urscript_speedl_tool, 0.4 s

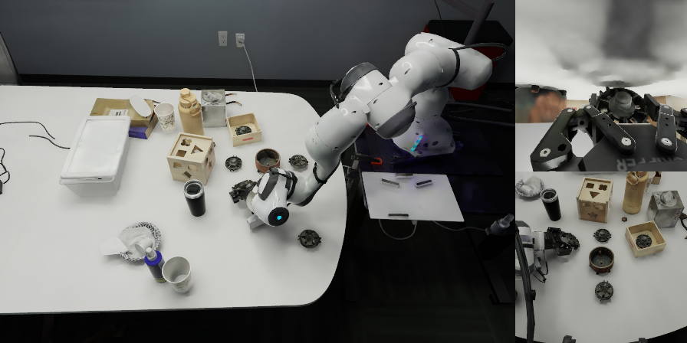R -60 1115 847, -37 54 76, -89 2 -45, 70. Camera 1140, 0 77 64, 100 0 0

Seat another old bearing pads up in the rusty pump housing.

speedl(in_tool([-0.001, 0.001, 0.000, 0.00, 0.01, 0.01]), a=5)
rq_move(0)
